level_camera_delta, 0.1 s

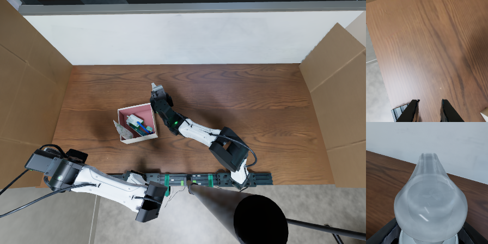R -132 703 391, -39 29 87, 91 -1 41, 42. L -440 641 49, -53 83 19, 32 0 95, 19. Camera 907, 0 95 32, 100 0 0

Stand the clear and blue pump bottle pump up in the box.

R473430490511490512458 L500500500500500500501
